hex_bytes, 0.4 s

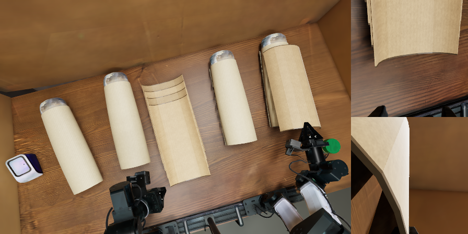R 513 856 104, -9 12 99, 0 -99 12, 2. L -60 791 -134, 42 86 30, 84 -50 24, 30. Camera 1034, 0 99 16, 100 0 0

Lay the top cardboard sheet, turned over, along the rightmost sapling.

80575081485B8037FEFFF800800800800800800B45
